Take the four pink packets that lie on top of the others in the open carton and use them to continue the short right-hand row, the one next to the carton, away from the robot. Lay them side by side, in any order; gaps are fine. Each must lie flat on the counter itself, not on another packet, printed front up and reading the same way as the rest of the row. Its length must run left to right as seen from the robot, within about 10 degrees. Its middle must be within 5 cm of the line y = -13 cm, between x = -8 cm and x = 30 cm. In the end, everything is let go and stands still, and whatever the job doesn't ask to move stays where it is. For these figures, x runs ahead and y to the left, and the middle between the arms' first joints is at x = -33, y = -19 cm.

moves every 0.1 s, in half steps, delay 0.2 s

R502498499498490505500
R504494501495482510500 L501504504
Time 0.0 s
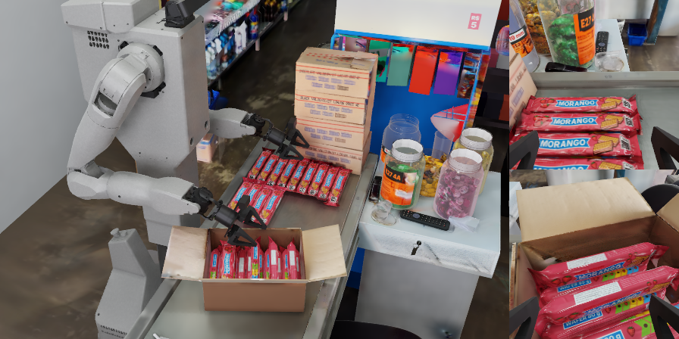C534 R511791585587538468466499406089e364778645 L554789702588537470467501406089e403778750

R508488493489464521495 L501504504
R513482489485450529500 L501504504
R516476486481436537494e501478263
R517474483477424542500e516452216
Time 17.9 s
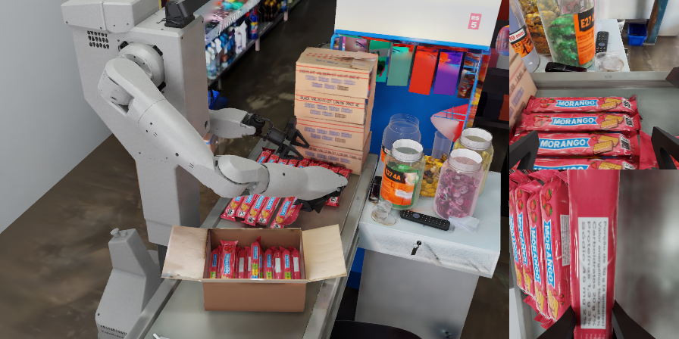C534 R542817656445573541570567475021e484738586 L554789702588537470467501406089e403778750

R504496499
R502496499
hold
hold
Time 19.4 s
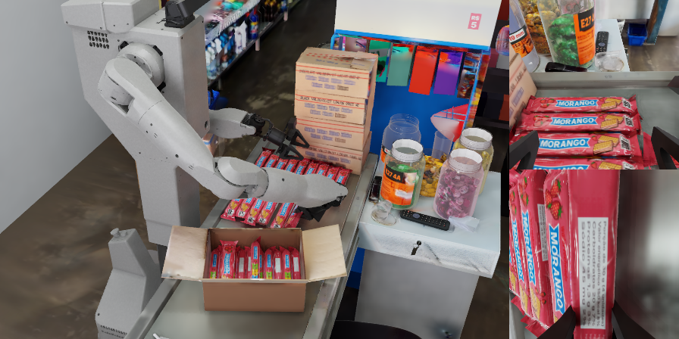C534 R543823653445572542569568474023e483741587 L554789702588537470467501406089e403778750

R521506494500500500508
R530498494499498498508
R533490492
R533458486498500490500
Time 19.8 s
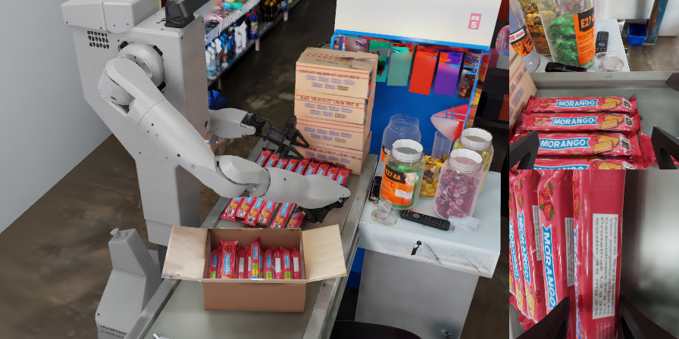C534 R546824652445572543569568475041e485740589 L554789702588537470467501406089e403778750

R530432476498502482500
R500422447499500475500
R479432414500498470500
R448440387500496466505e402464348
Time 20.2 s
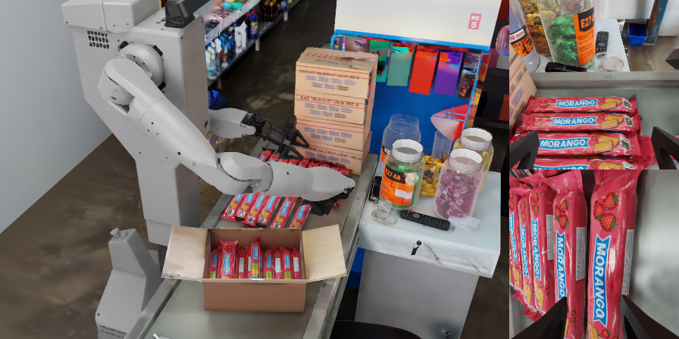C534 R551814652451576543575562476043e485736585 L554789702588537470467501406089e403778750

R424442372502494463505e376462339
R412430362503490456506e350454333
R405416349505488449500e327444329
R392412331504486445505e302436329
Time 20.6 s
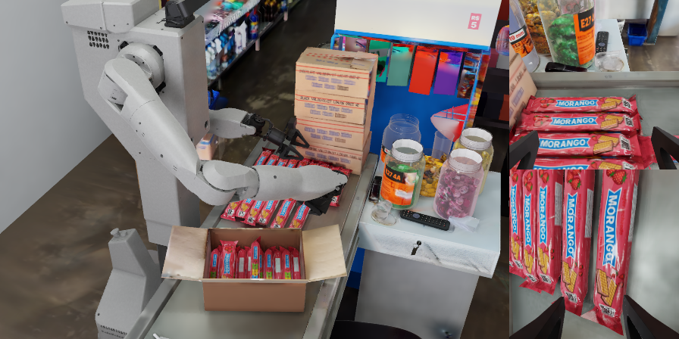C534 R546805638462582543583551477048e474731567 L554789702588537470467501406089e403778750

R388414326502486446500e293434339
R396422342501488451500e305438360
R390430338499486451500e299436373
R399442358497488456500e319442393
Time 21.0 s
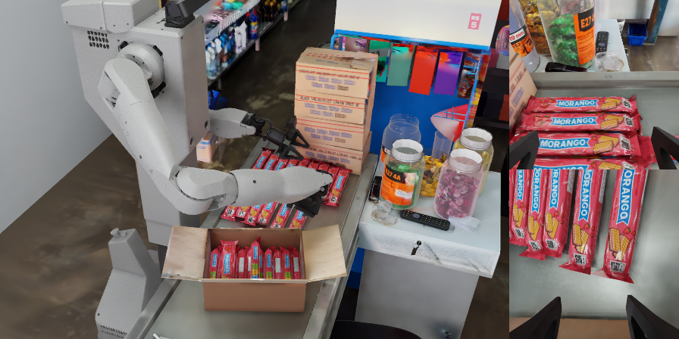C534 R539798624474586544591537482053e460726551 L554789702588537470467501406089e403778750

R396448353495486457500e312440404
R407458372495488463500e336446423
R403468363491486465500e331444432
R416480386492488471500e360452449
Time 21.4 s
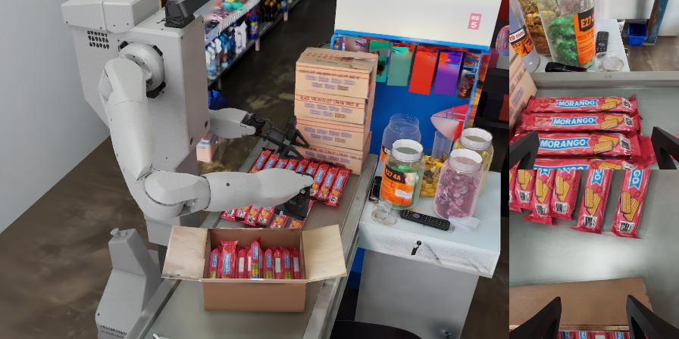C534 R528791607487589543597520487053e439720539 L554789702588537470467501406089e403778750

R414488380490488472500e356450456
R431494404491492480500e387462471
R428502396488492479500e385460476
R426508395488490479500
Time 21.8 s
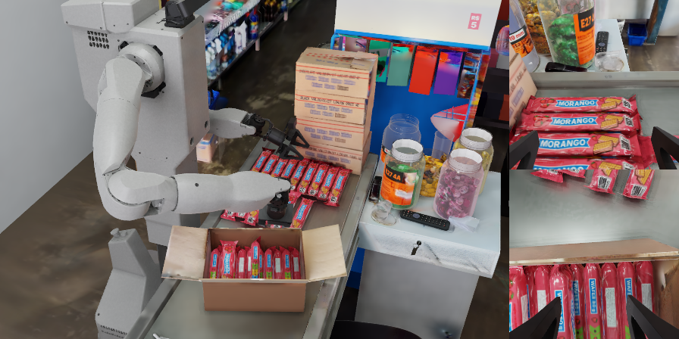C534 R519788592497592539600506493053e422714532 L554789702588537470467501406089e403778750

R446510428491494488500
R463532452494498494500
R475556466491496493500
R480564486492496496493
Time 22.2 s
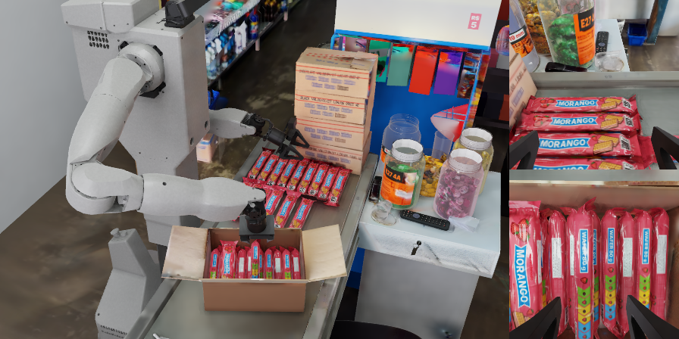C534 R508789573507594532600493497053e404707529 L554789702588537470467501406089e403778750

R483558495496500501493
R497532499
R503512501
R503504503
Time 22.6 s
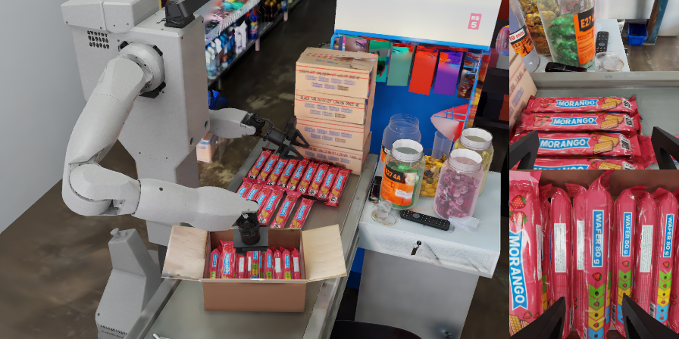C534 R504798572507595530600493499046e402708529 L554789702588537470467501406089e403778750

R503504503
R503504503
R501504504
hold
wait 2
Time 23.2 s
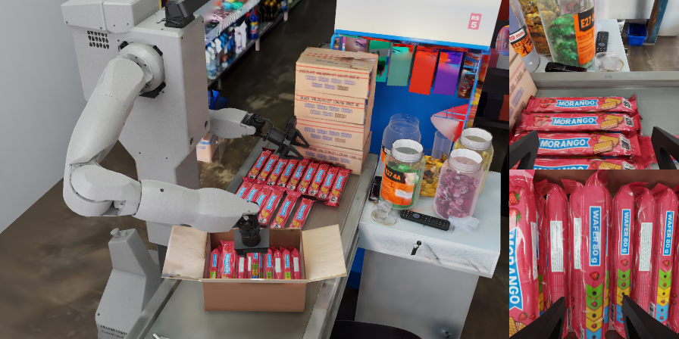C534 R505799572508595529600492499046e403709529 L554789702588537470467501406089e403778750

R503524501
R506548504497502499500
R505560507
R497558510
R499546503
R500538500
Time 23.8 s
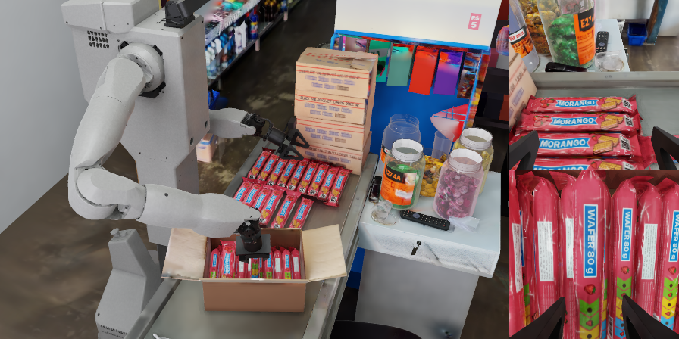C534 R506807573509595529600491499046e405712530 L554789702588537470467501406089e403778750

R497530499501500502494
R496526501501500502494
R498514501500500500472
R498506501500500500475
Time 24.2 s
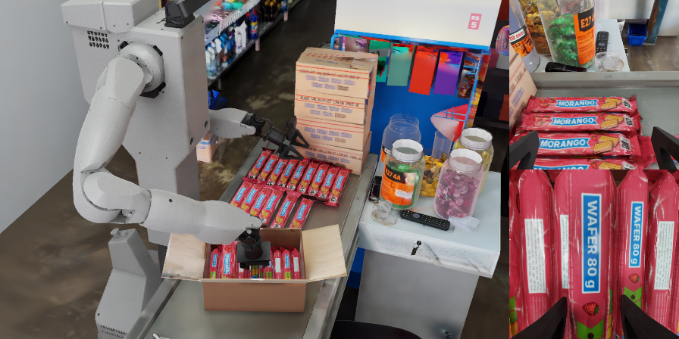C534 R507814573509595528600491498042e407715531 L554789702588537470467501406089e403778750

R497502499500500500488
R497502499500500500493
R497502499500500500493
R497502499501500502494
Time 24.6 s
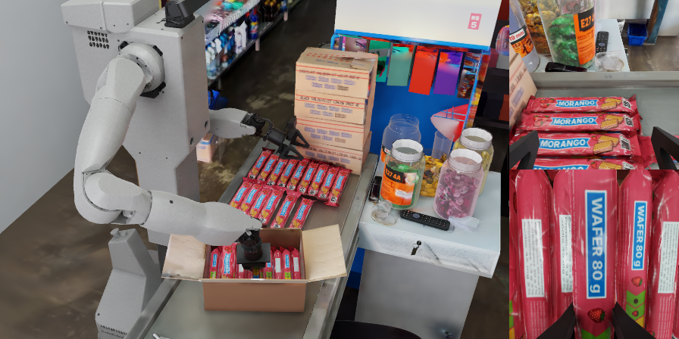C534 R507815573509595529600491499022e407715531 L554789702588537470467501406089e403778750

R497478499501500502504
R499454498502502499490
R499410498
R504374494502502499504
R509356490501500497500e466458489
